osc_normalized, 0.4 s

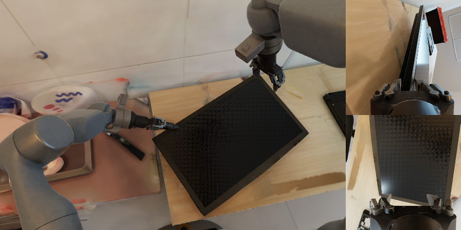R 502 -335 297, -8 -32 -95, 91 37 -21, 75. L 499 -26 85, -17 -90 -40, -31 -33 89, 30. Camera 129 56 927, 45 -9 -89, -19 -98 0

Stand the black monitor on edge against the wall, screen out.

[0.016, -0.033, 0.001, -0.003, -0.010, -0.013, -0.44, -0.010, -0.006, 0.057, -0.047, -0.009, -0.015, 1.00]
